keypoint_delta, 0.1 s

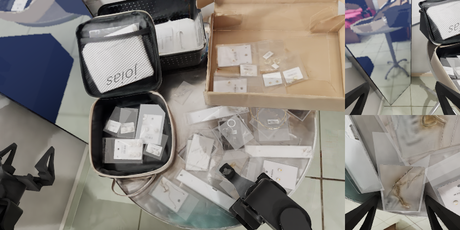R 104 737 3, 1 100 0, 71 0 70, 73. L -432 633 126, 10 38 92, 99 1 -11, 99. Camera 750, -12 95 30, 99 13 0

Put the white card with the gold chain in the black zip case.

R500500501508500508494500492
